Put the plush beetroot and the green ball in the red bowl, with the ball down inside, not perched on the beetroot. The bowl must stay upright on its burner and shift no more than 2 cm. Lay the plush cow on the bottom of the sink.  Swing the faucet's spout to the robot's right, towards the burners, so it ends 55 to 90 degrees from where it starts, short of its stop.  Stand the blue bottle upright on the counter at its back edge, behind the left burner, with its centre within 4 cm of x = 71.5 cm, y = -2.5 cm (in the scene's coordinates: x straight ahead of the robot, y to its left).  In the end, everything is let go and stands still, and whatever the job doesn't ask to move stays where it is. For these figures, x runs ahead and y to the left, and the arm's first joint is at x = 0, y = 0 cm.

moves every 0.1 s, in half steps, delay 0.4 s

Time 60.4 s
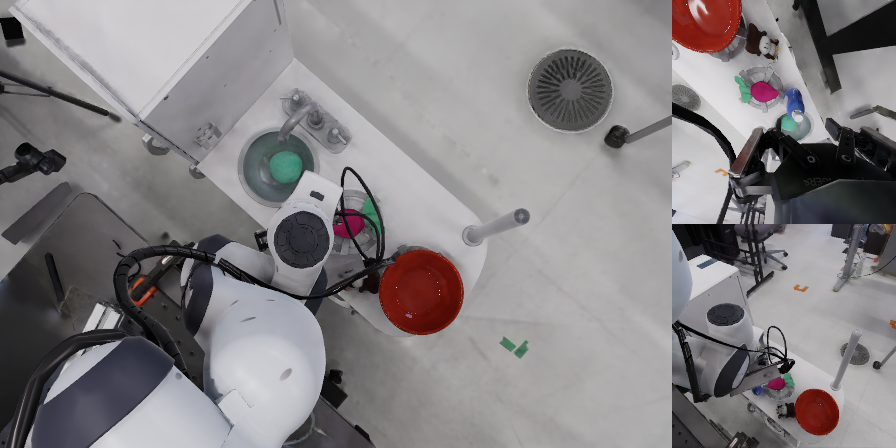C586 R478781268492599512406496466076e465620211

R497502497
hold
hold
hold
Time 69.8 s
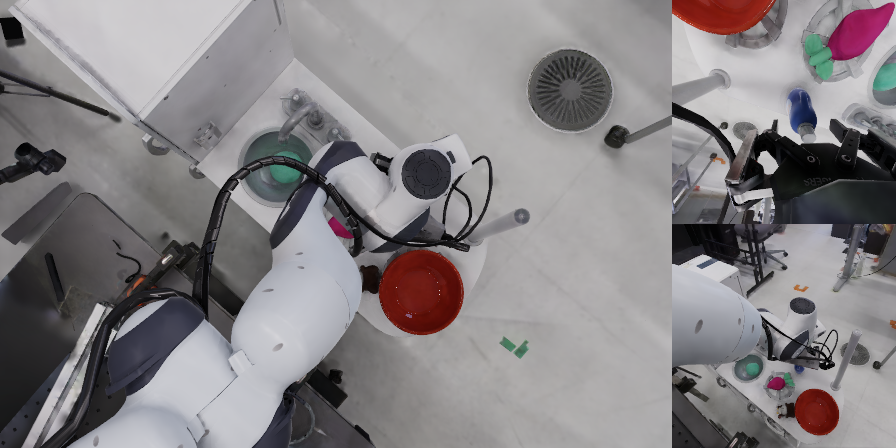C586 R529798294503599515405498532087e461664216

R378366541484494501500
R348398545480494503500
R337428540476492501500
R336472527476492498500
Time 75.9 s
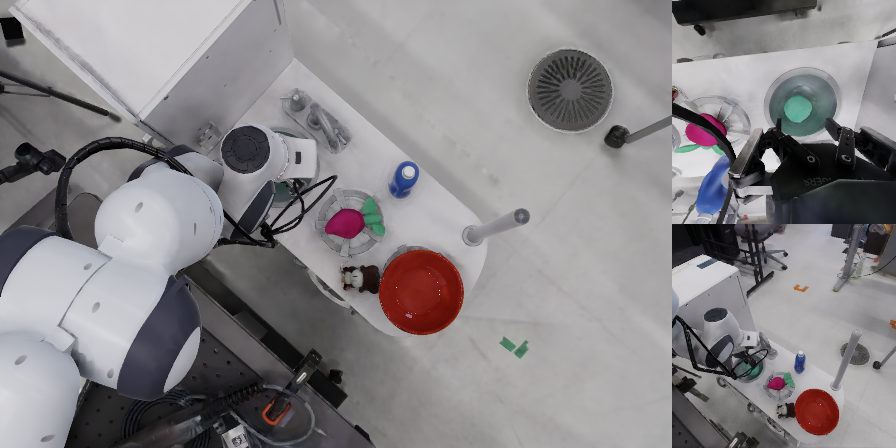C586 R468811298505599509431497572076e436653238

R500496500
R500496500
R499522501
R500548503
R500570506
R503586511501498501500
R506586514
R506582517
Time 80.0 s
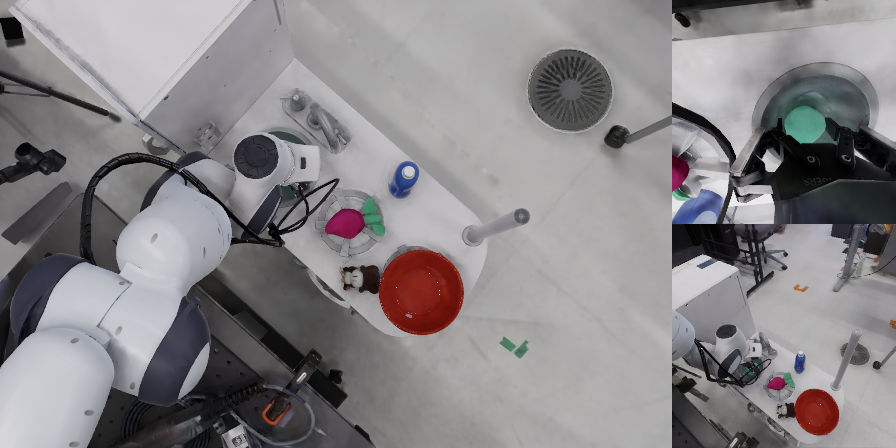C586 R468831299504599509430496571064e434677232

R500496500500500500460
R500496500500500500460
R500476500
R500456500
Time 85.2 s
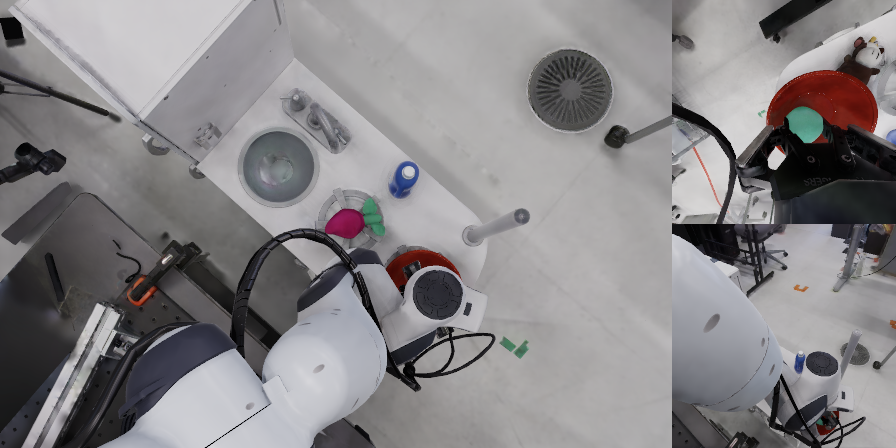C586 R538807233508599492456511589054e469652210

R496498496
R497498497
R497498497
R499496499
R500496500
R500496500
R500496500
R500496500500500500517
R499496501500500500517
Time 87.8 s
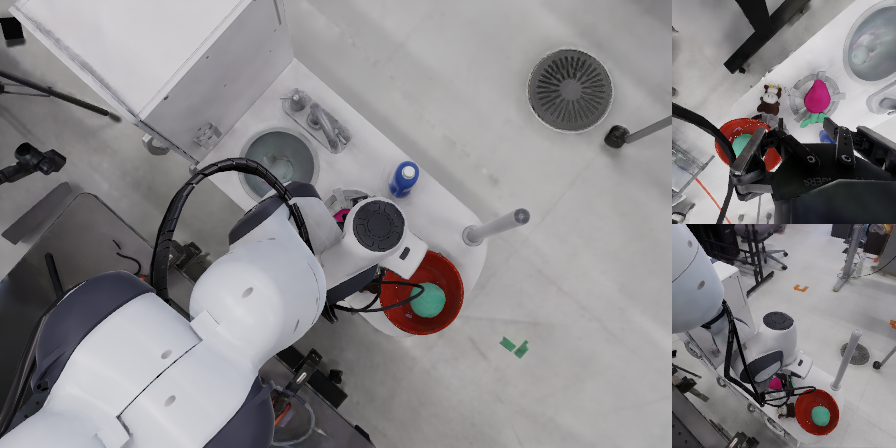C586 R503796266499600498478501597071e456636225

R513510504503504497500
R511510506503504497500
R511510506
R510510507
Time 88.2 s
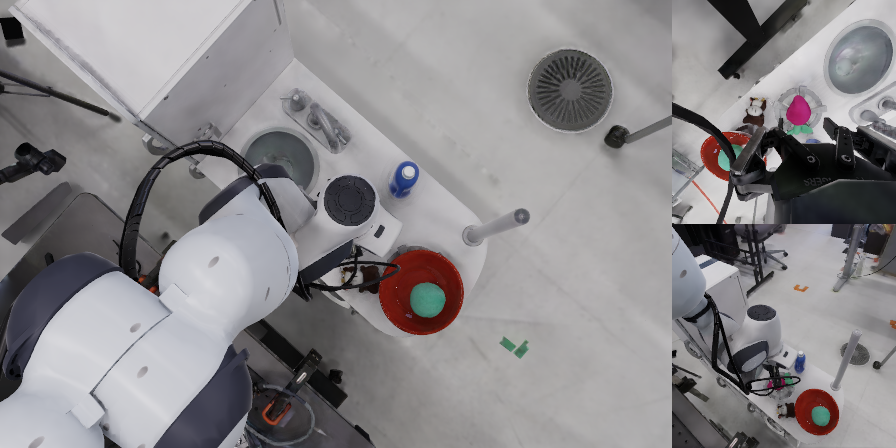C586 R499796270499600498478501598071e452636228

R508510506
R507510504
R506508506
R504506507
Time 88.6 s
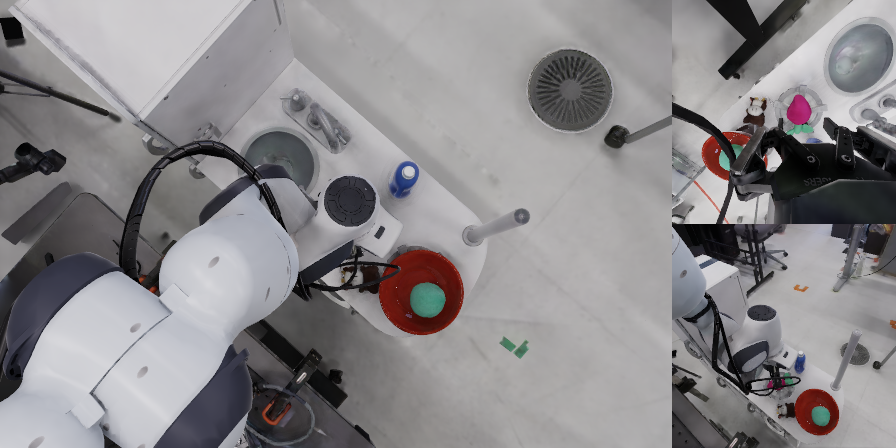C586 R499796269500600499479501598071e452637228

R503504509
R500502506
R499500504
R496500501
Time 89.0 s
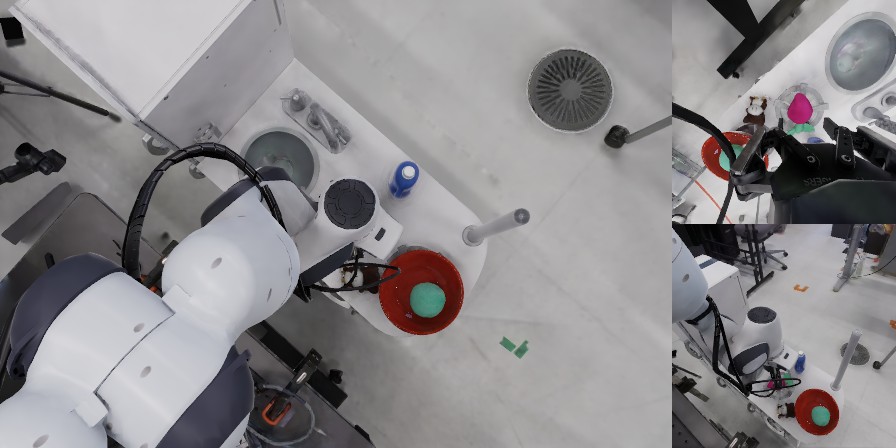C586 R500797270501600499480501598071e453637228

R496498501
hold
hold
hold
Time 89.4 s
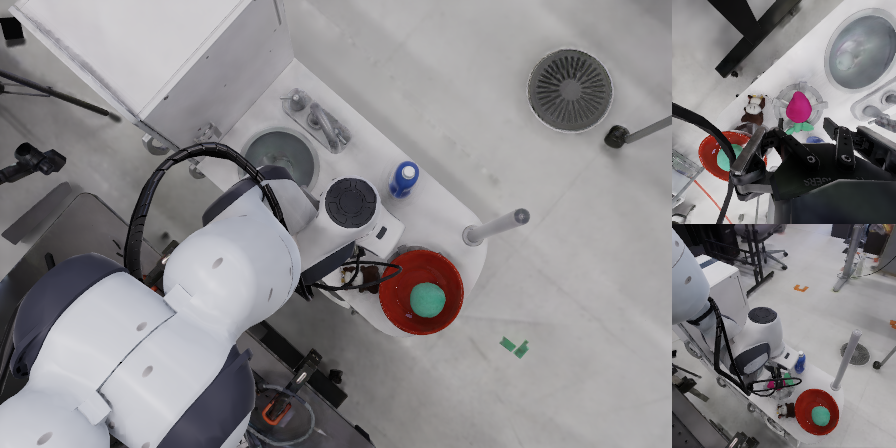C586 R501797270501600500480500598071e453638228

hold
hold
R499524499
R499548499
R500564500
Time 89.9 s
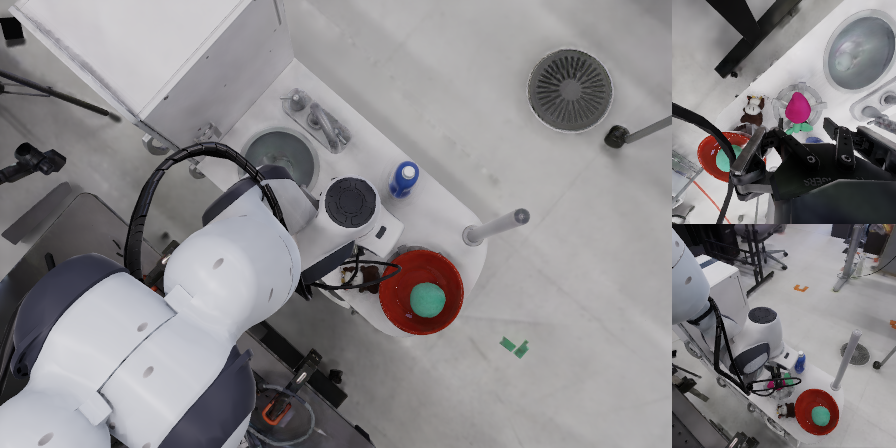C586 R500797270500600500480500598071e453639228

R503574500
R504568501
R506558506
R507546507
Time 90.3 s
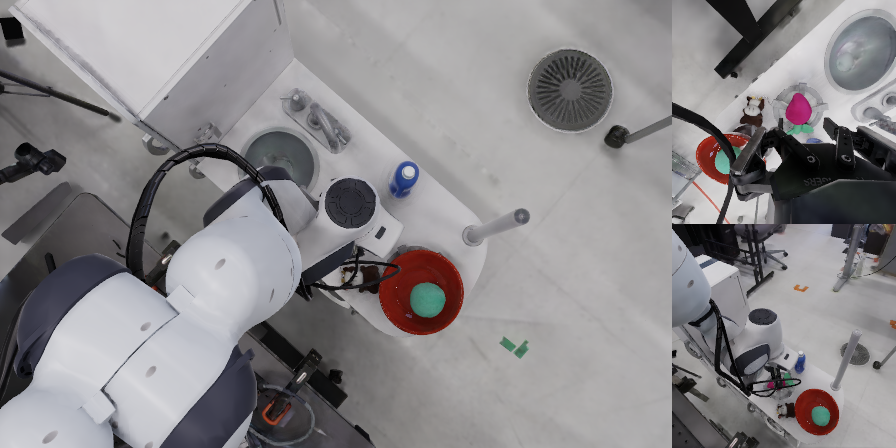C586 R500800270500600500480500598071e453641228

R506536509
R506528509
R506524506
R504518504
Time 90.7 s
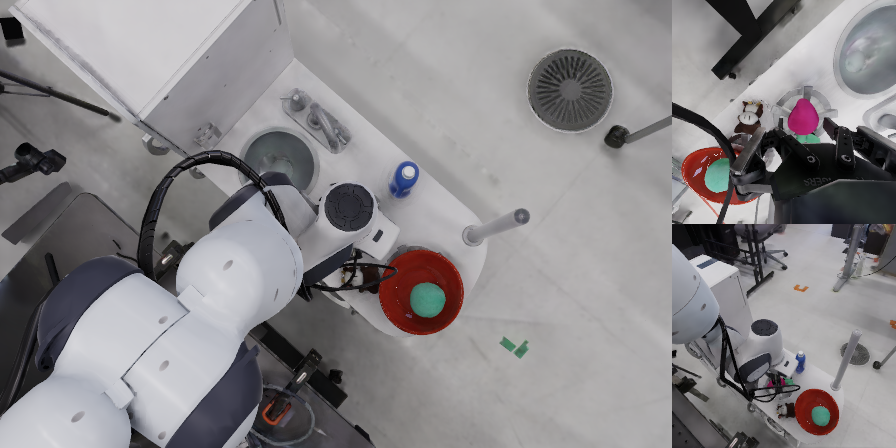C586 R500810269500600499480501598071e453650228

R503512503
R501508501
R500506503
R500506503
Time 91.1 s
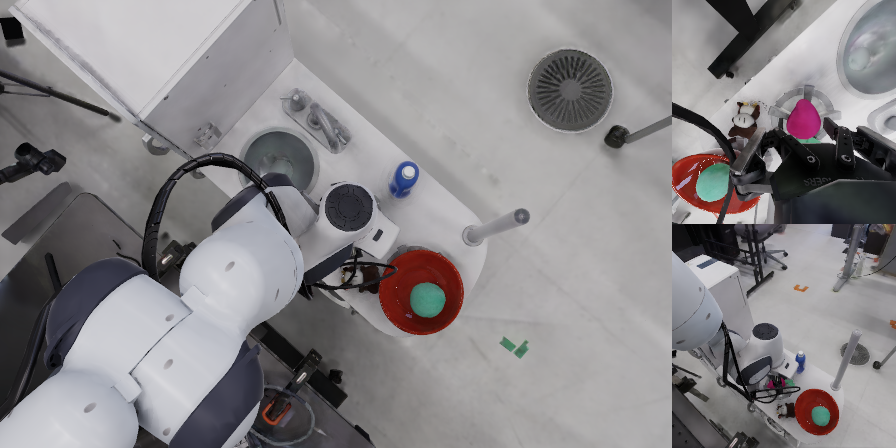C586 R500812270500600500480500598071e453653227

R499506501
R499504499
R499504499
hold
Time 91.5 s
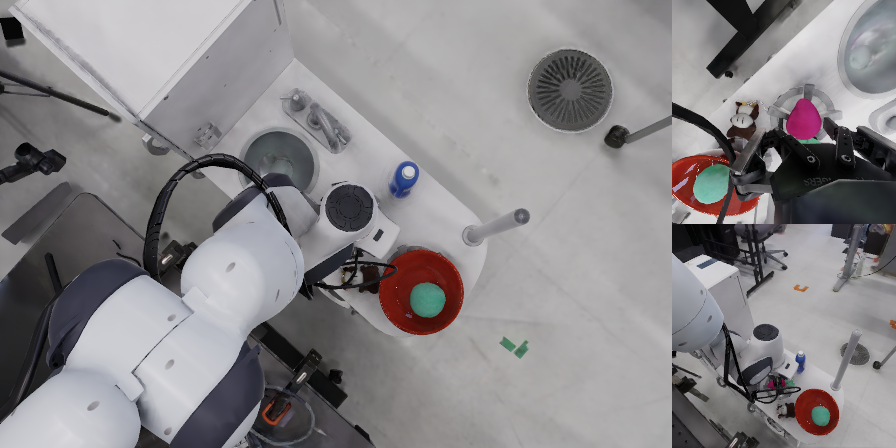C586 R500813270501600500480500598071e453654227

hold
hold
hold
hold
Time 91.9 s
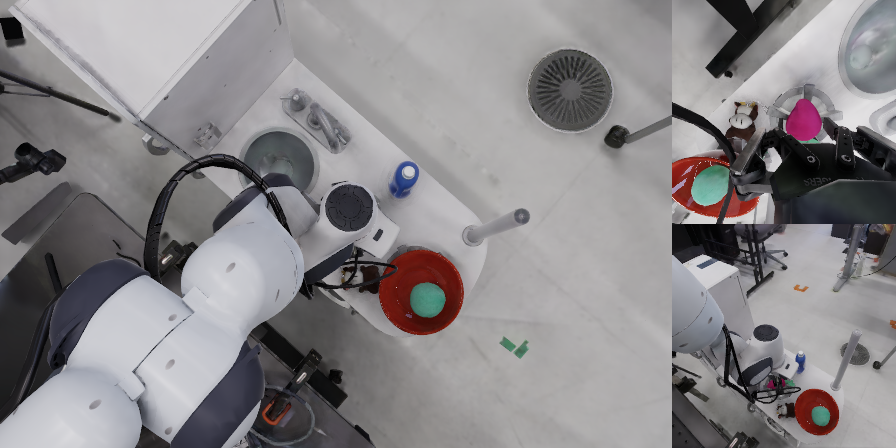C586 R500813270500600500480500598071e453654227

hold
R500498497500500500460
R500498497500500500460
R500498497500500500460
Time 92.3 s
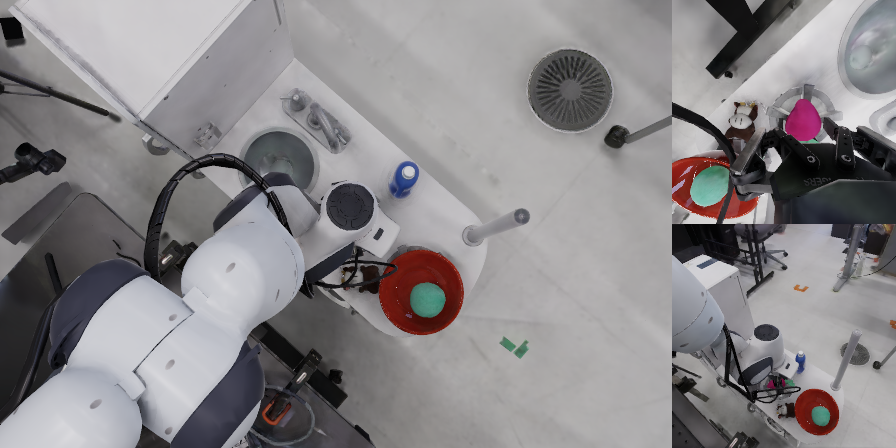C586 R500813270500600500480500598071e453655227

R500498497500500500460
R499498499500500500460
R499498499500500500460
R499498499500500500460
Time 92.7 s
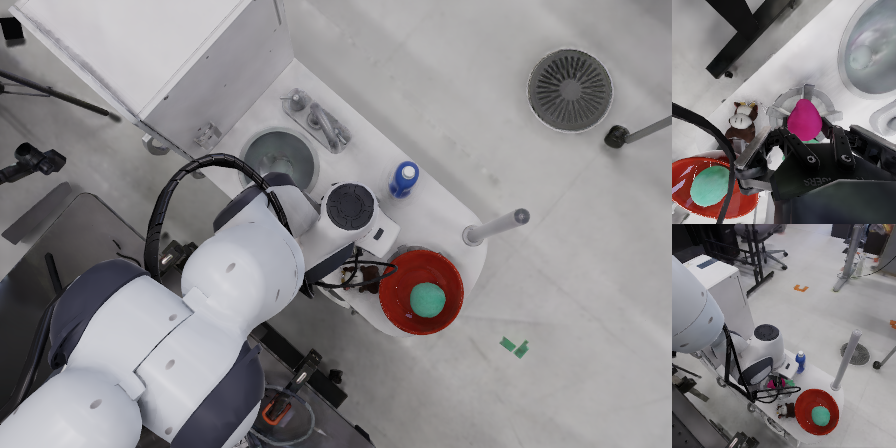C586 R500813270500600500480500598050e453655227

hold
hold
hold
hold
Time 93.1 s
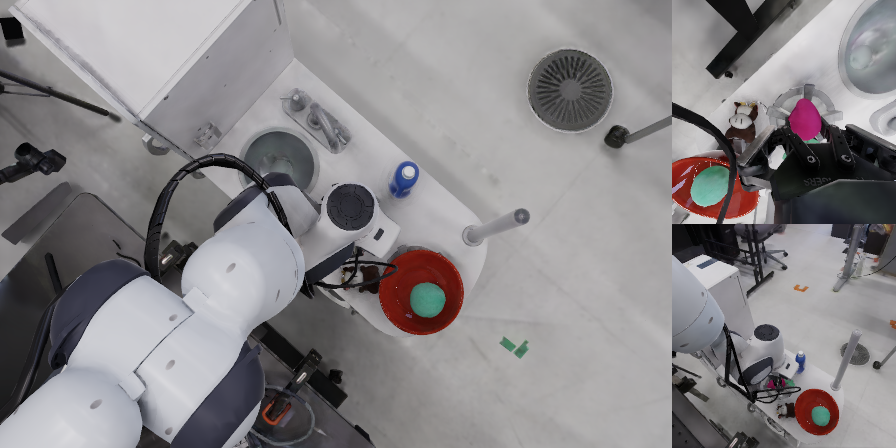C586 R500813270500600500480500598050e453652227

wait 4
R500468497
R500438497
R504406484501498499490
R509384472503496497490
R526374444507490493490
R540372418511486489490
R563392396511484489490
R579414386510484490490
R586448399509488494490
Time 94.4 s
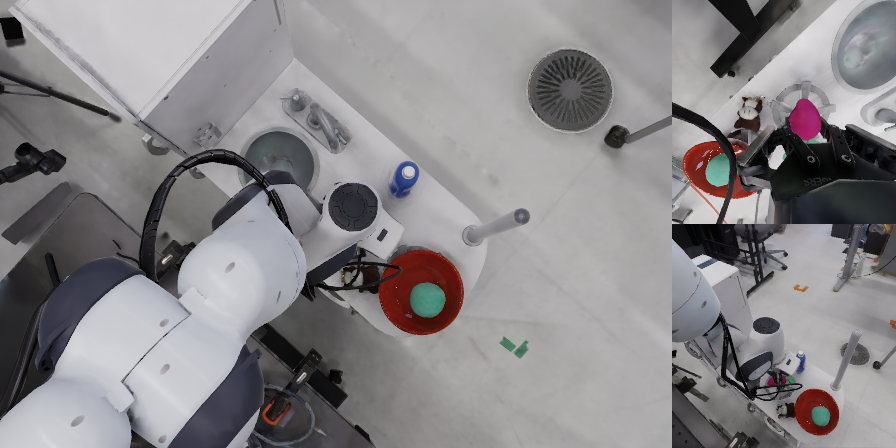C586 R503802269502600501479500598050e456643226

R587478417507492496490
R573508448506494497490
R561530471506496497490
R544544496504496496490
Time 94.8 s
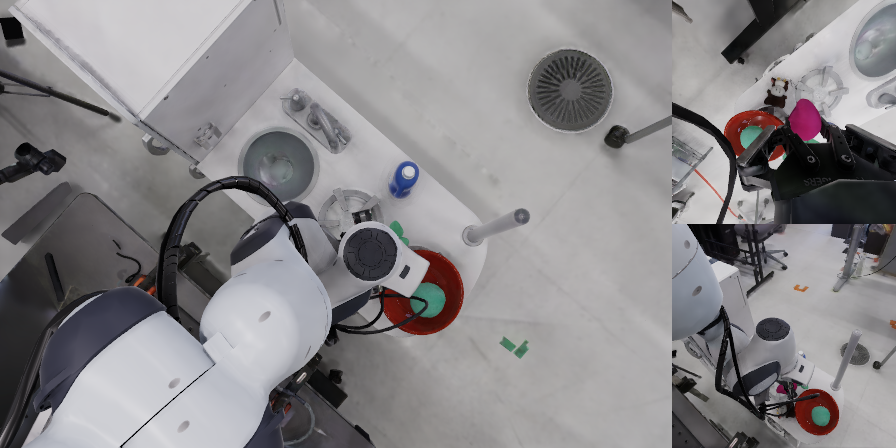C586 R517789250506600505473497596050e464631216

R535556510503496497490
R525560517
R521558519
R520550517
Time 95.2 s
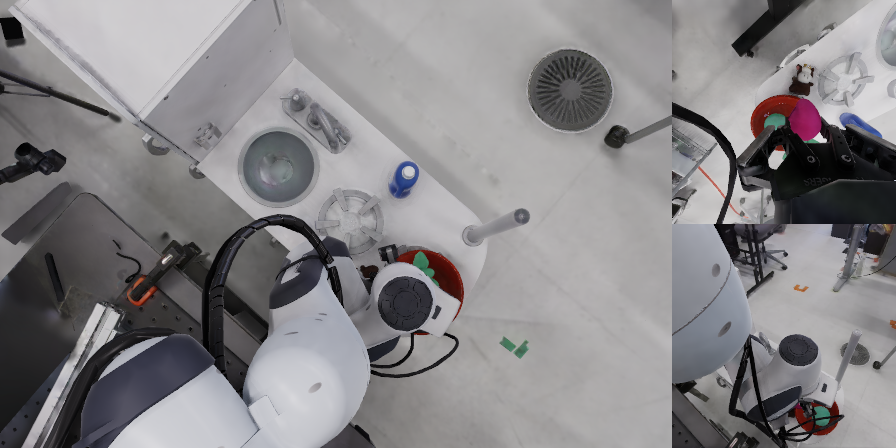C586 R524790242506600506473496596050e469631209

R520542517
R520534517
R518530516
R517524514
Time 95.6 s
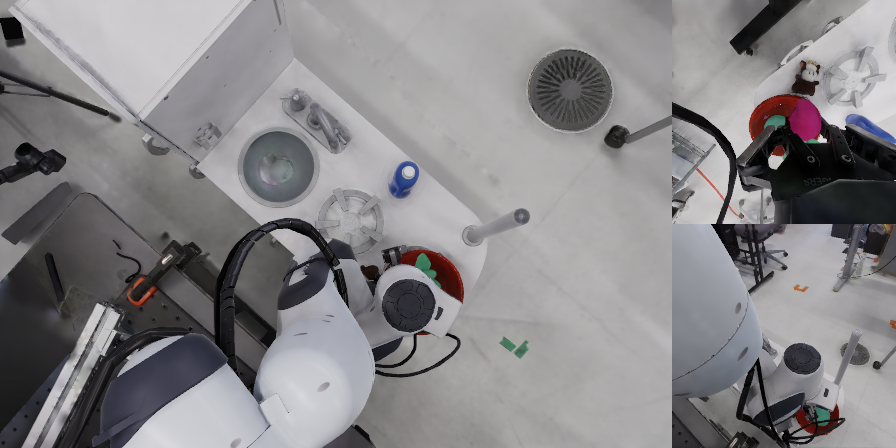C586 R524797242506600506473496596050e470637209

R517518514
R515514513
R515512513
R515512513
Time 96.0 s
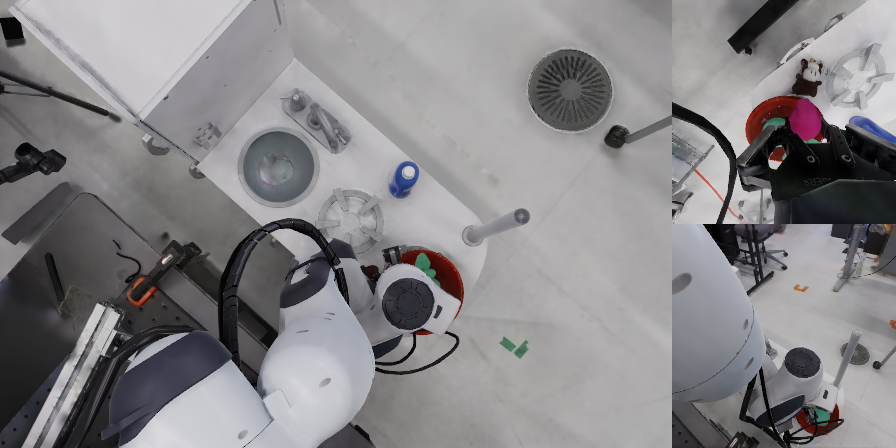C586 R525799242506600506473496596050e470640209

R514512511
R513512510
R507510507
R504506504
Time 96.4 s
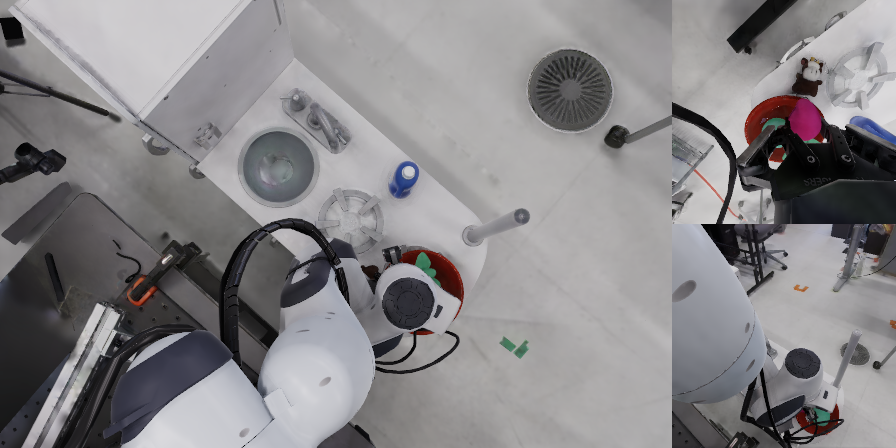C586 R526800243507600506472496596050e470641209

hold
hold
R499496499
R497496497
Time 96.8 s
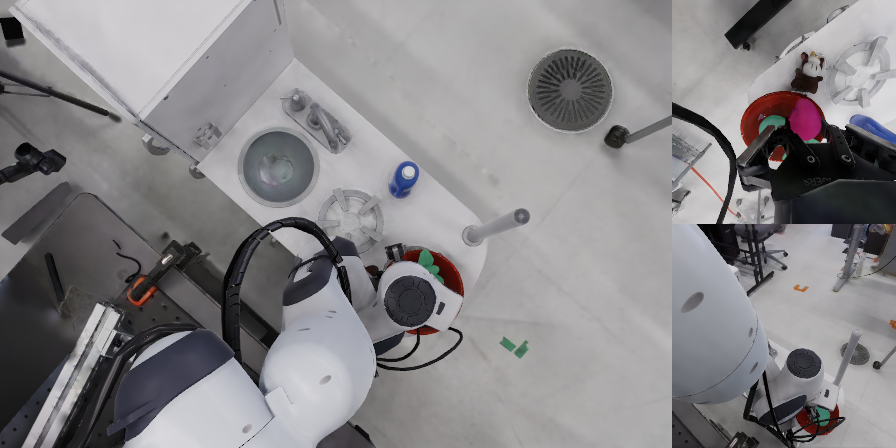C586 R527801244508599507471496596050e470643209

R497496497
R497496497
R497496497
R496496499
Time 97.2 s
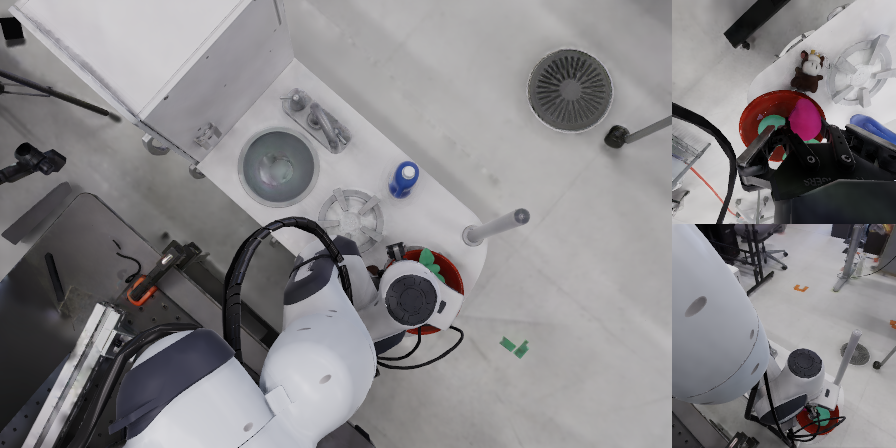C586 R527801244507599507471496596050e470643209

R496496499
R496496499
R496496499500500500516
R496496499500500500516
R496496499500500500516
R496496499500500500509
R496466496
R496438493
R489424500500514497500
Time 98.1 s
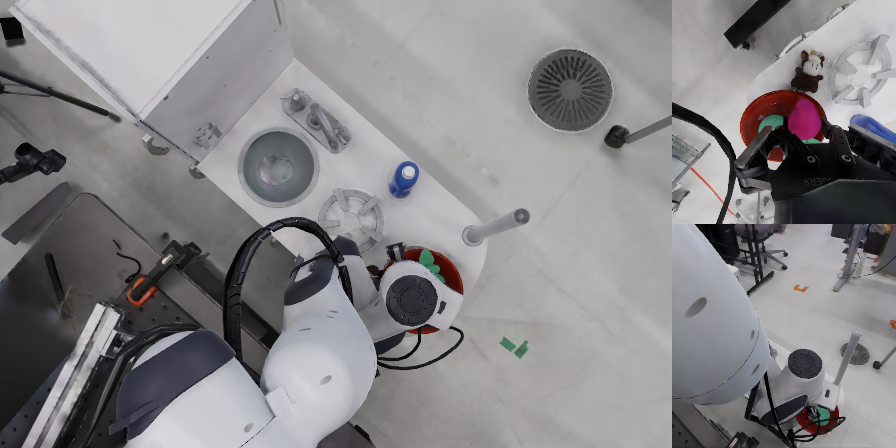C586 R527801244507599507471496596065e470643209

R480424505501530496500
R467448512500546492500
R459474521499556487500
R456496521496562484500
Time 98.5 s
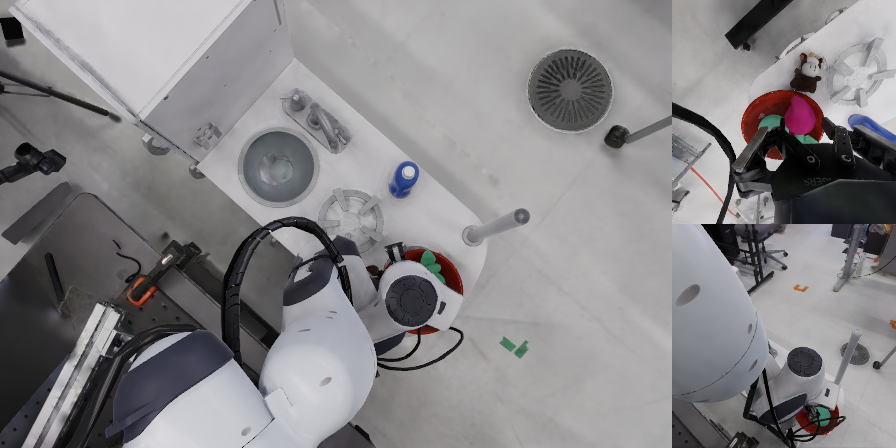C586 R527796244507600507473495596065e469638210

R459510518495564480500
R466512514495564480500
R472514511493564479500
R474516505493564479500
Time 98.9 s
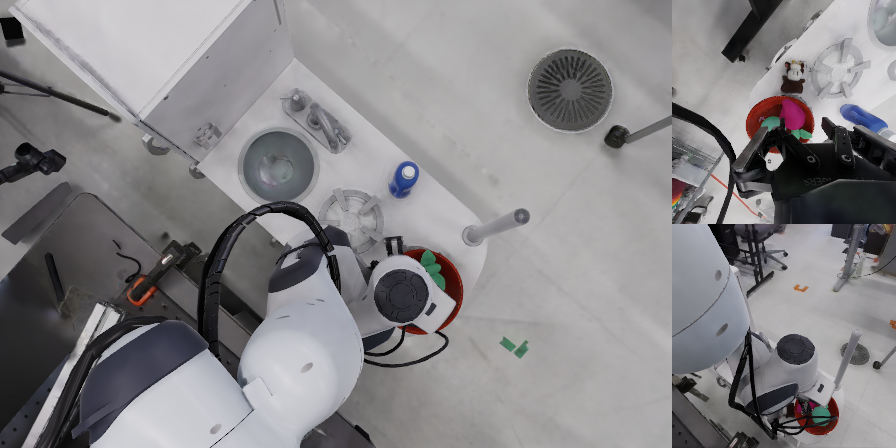C586 R521791247509599506495495600065e465632215

R477518503493564479500
R476518498493564479500
R475516494492564480500
R477520488490564482500
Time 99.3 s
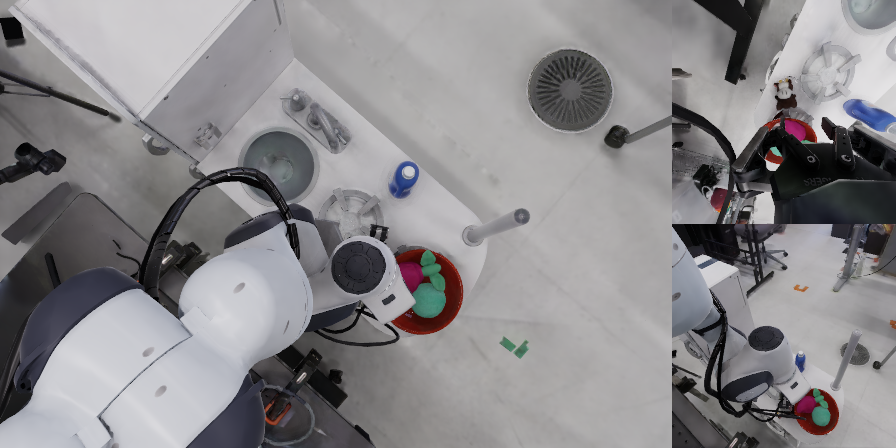C586 R511793250515599497530498595065e451634228

R482520487489562483500
R497516491492544486500
R513510502496526487500
R523508509499512490500
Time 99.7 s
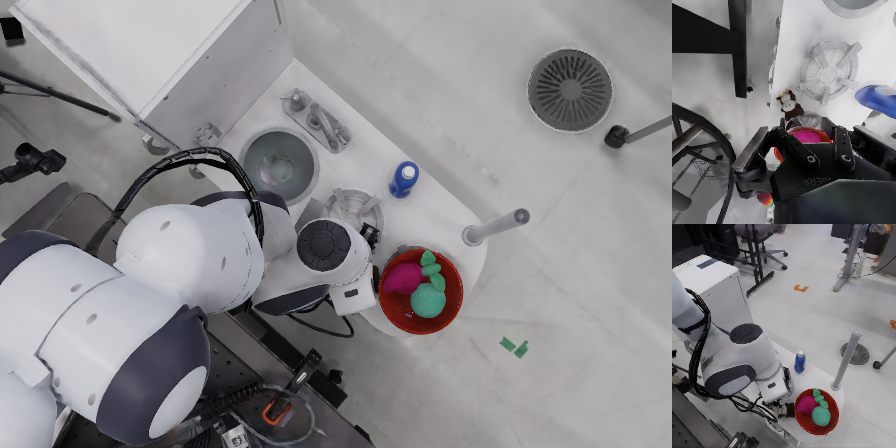C586 R505795248518598489556499583065e440637236

R527504513501506493500
R527504516501504493500
R524504519503502494500
R518506519
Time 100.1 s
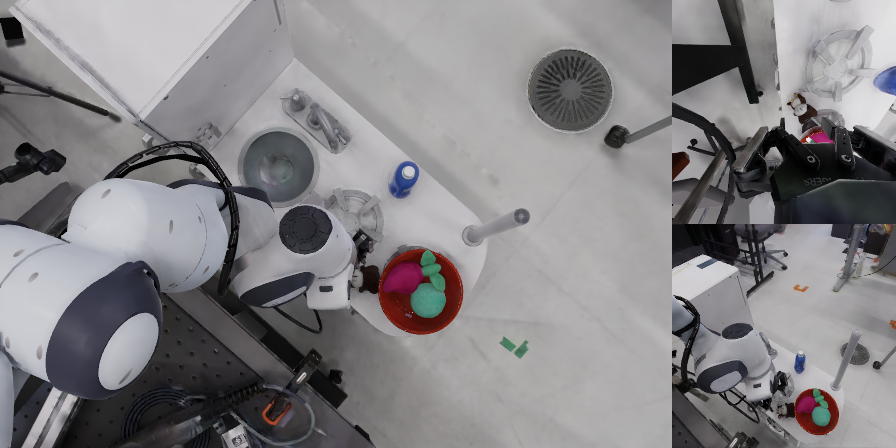C586 R501797245519596481569501572065e431640241

R510506513
R504506507
R501504501
hold
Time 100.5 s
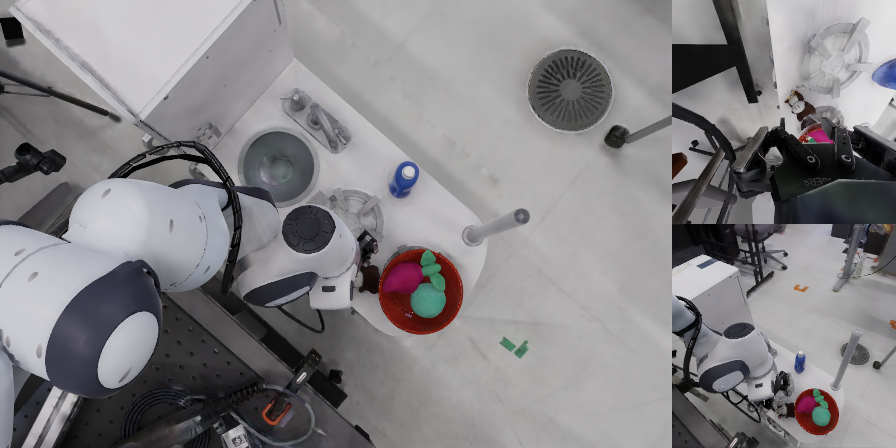C586 R504796247520596482570498571065e431641241

hold
hold
R500496500
hold
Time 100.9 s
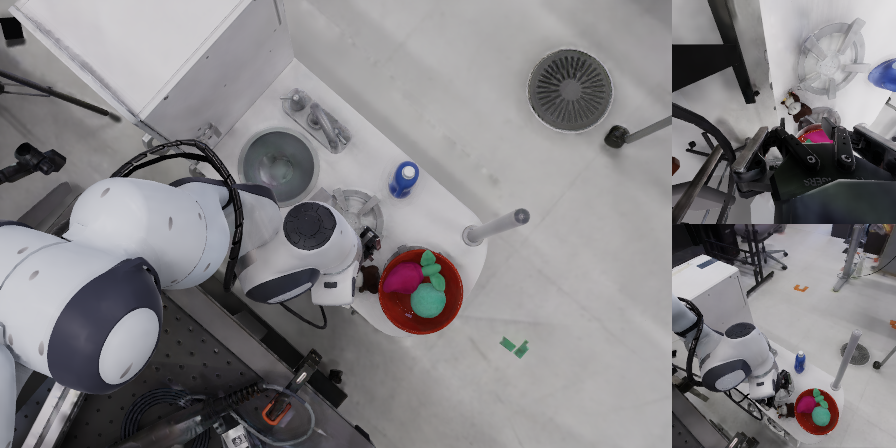C586 R504797247521596482570498571065e430643241

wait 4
R503522497500502500522
R510548493500502500523
R514568489500502500520
R518582487500502500511
R518580487
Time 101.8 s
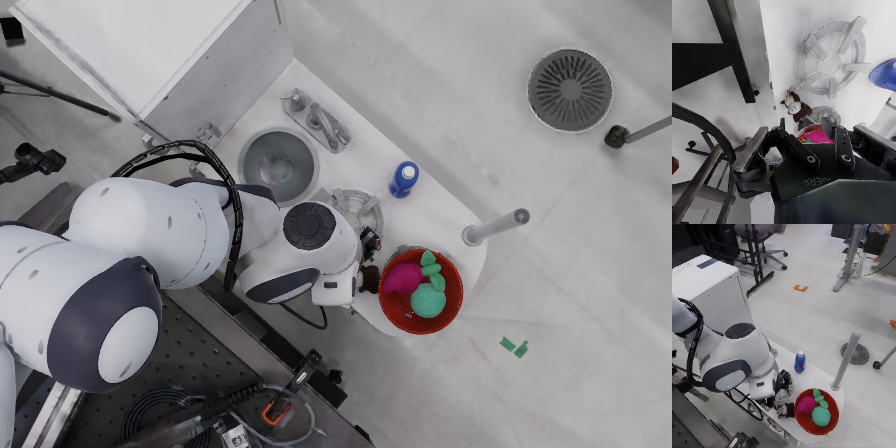C586 R505797247521596482570498571068e430644241

R517576492
R516564496
R514554500
R511546503
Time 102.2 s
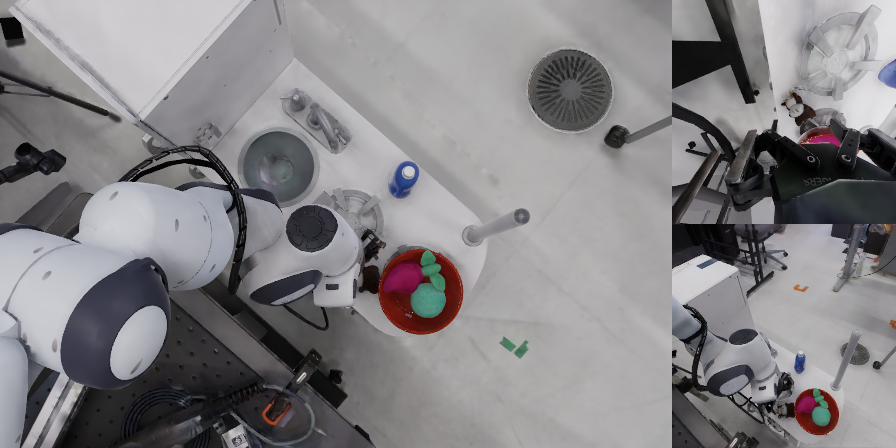C586 R506805245521596481571498571087e431650240

R508540503
R507536501
R506532500
R504526499e523516486
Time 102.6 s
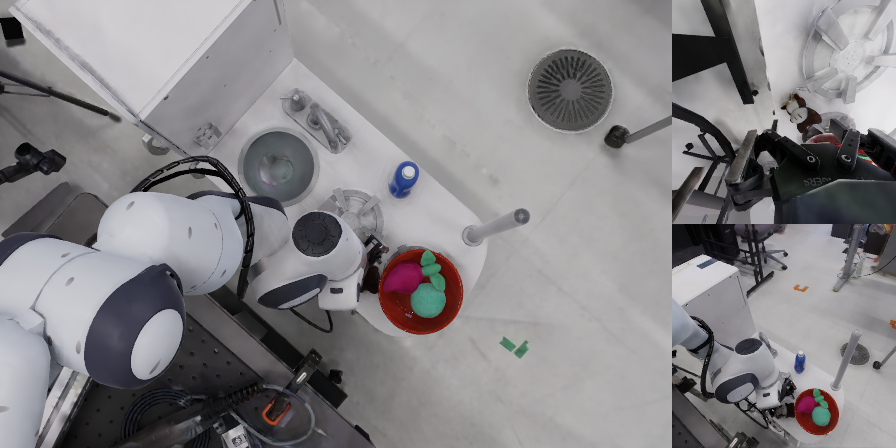C586 R508811244522596481571498570087e433657239

R501520499e521512487
R500516500
R499514501
R497514503
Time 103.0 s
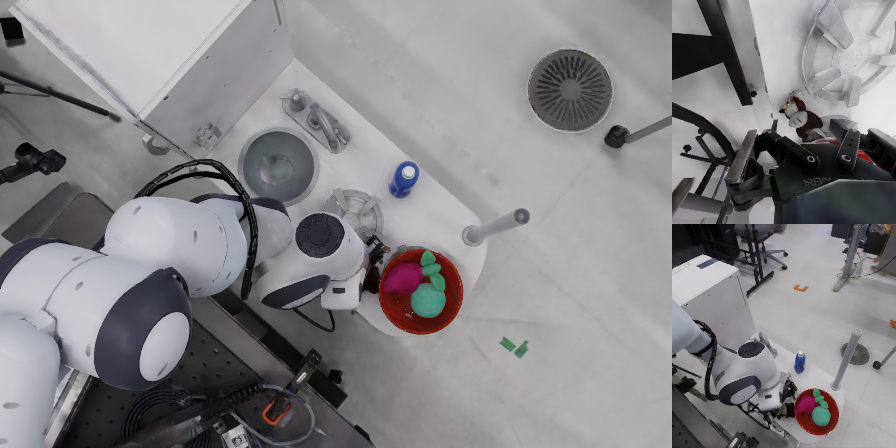C586 R509814244522596481571498570087e434660238

R499512501
R500510500
R503506500
hold
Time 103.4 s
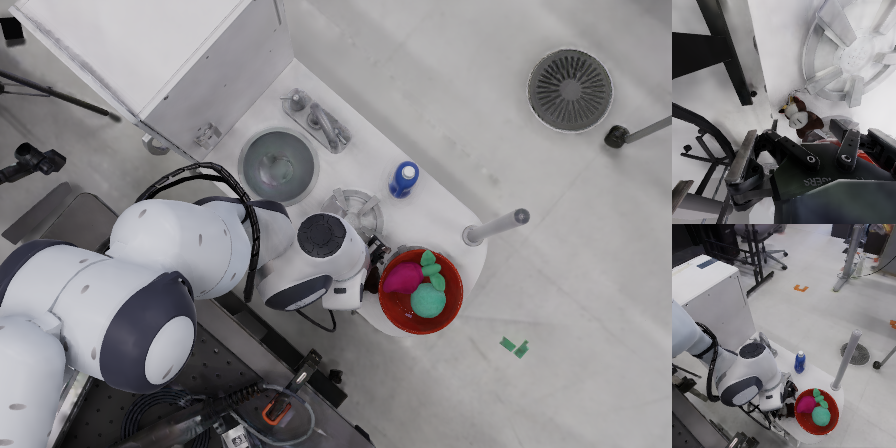C586 R508815244521596481571498570087e435661237

hold
hold
hold
hold
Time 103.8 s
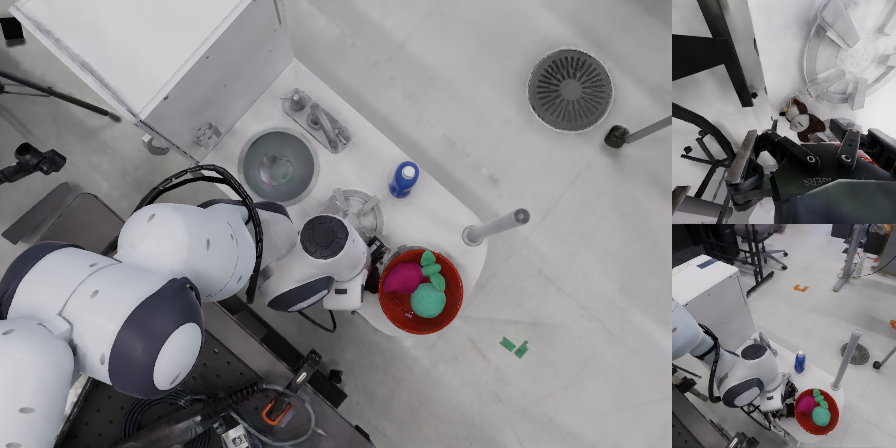C586 R508816244520596481571499570087e436661237

hold
hold
hold
R499498499500500500460
R499498499500500500460
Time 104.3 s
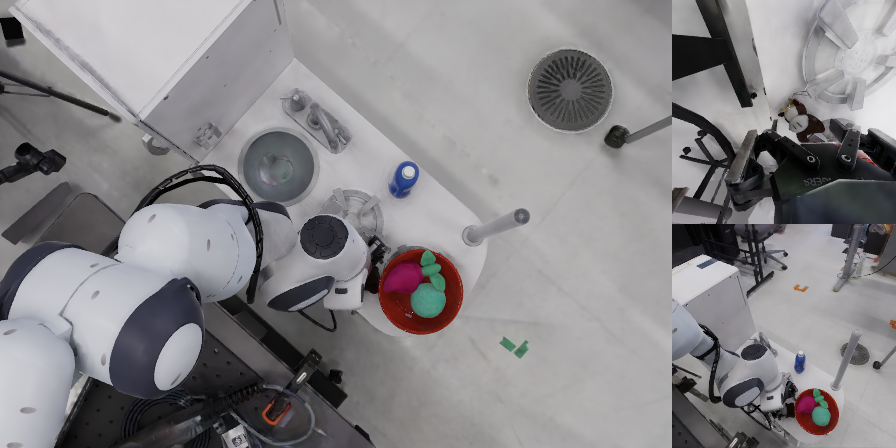C586 R509816244521596482571498570087e436661236

R499498499500500500460
R499498499500500500460
R499498499500500500460
R497498497499500501460
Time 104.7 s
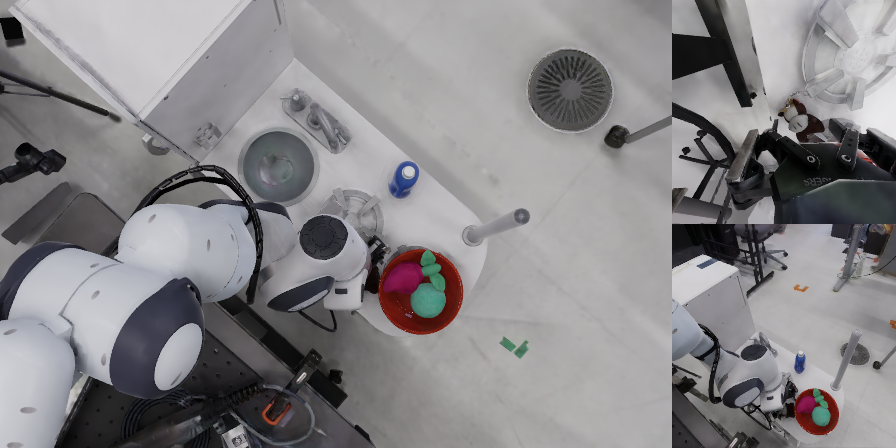C586 R509816244521596482571498570076e436661236

R497498497499500501460
R497498497499500501460
R497500497499500501460
R497500497
